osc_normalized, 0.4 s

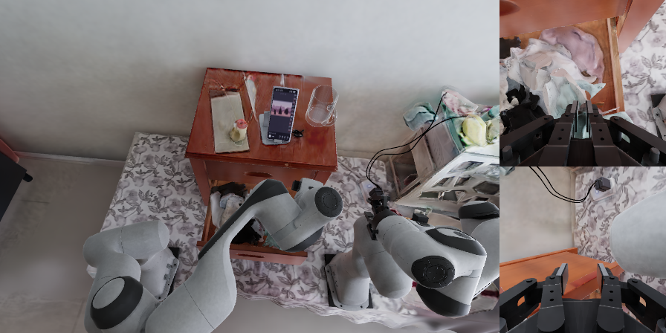R 114 -348 338, 66 -4 -75, -74 4 -67, 35. L 111 -118 249, 22 11 -97, -18 -97 -15, 9. Camera -192 24 1133, 48 0 -88, 4 -100 2

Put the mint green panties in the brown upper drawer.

[0.000, 0.000, 0.000, 0.000, 0.000, 0.000, 0.17, -0.058, -0.011, -0.030, 0.000, 0.000, 0.000, 1.00]
